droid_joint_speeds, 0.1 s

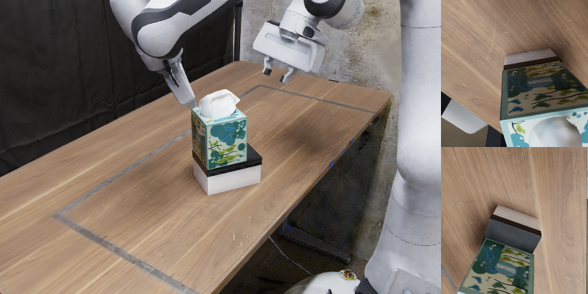R joints 4 -11 25 -145 46 150 139, 436 1 283, 18 44 -88, -97 23 -9, 47. L joints 4 12 2 -110 -20 102 12, 536 243 281, -28 -36 -89, 73 -68 4, 46. Camera -66 1006 701, 49 -72 -50, -83 -56 0

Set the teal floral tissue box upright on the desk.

[0.07, 0.37, 0.17, 0.09, 0.17, 0.53, 0.44, 0.40, 0.02, 0.33, 0.00, 0.26, -0.13, -0.05, -0.17, 0.40]
